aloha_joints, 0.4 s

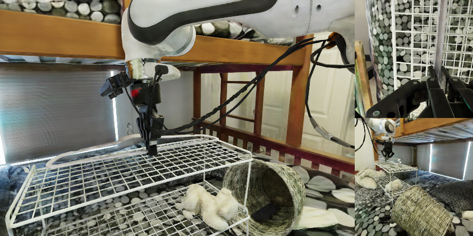R joints 3 23 35 -77 -5 87 129, 518 340 410, -22 3 -97, 97 -3 -22, 11. Camera 82 521 593, 84 -50 -21, -51 -86 -1
[0.057, 0.403, 0.614, -1.343, -0.092, 1.522, 2.243, 0.13]

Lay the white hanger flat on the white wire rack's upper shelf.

[0.090, 0.462, 0.605, -1.261, -0.119, 1.471, 2.277, 0.00]
